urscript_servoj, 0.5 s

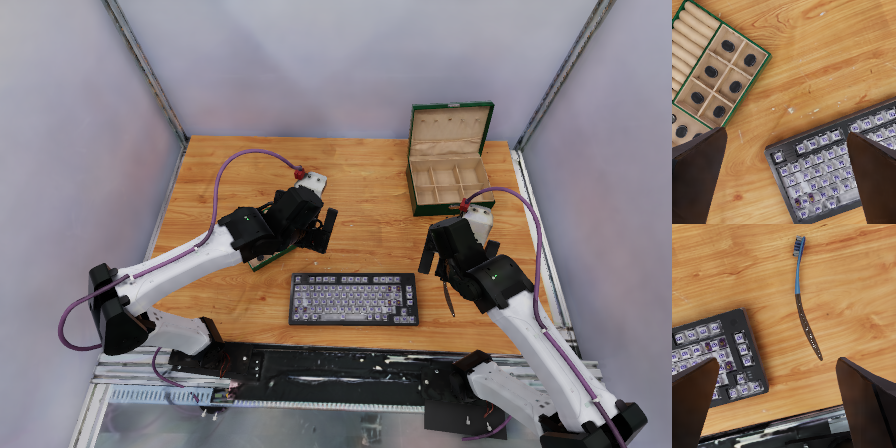R joints 34 56 61 -61 28 34, 218 -235 207, 67 -11 -74, -16 -99 0, 86. L joints -49 76 71 -43 -25 -23, 269 91 211, 70 -17 -69, -26 -96 -3, 86. Camera -146 -47 954, 50 9 -86, 13 -99 -3
servoj([0.5906, 0.9781, 1.0675, -1.0621, 0.4889, 0.6004]) # right
rq_move(0) # right
servoj([-0.8549, 1.3298, 1.2375, -0.7545, -0.4353, -0.4006]) # left
rq_move(0) # left

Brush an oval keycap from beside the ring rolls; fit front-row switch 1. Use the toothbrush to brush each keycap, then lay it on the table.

servoj([0.4503, 0.9037, 0.8195, -0.7927, 0.3757, 0.4134]) # right
rq_move(138) # right
servoj([-0.7791, 1.3601, 1.2308, -0.7850, -0.4101, -0.4824]) # left
rq_move(177) # left
